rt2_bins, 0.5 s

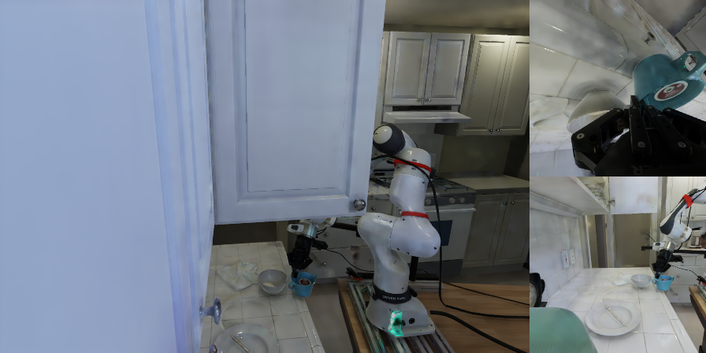R 321 -170 68, 30 53 -79, -70 69 20, 5. Camera 411 880 770, 3 -97 -25, -100 -3 0

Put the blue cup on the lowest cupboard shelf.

0 148 131 217 128 128 98 255
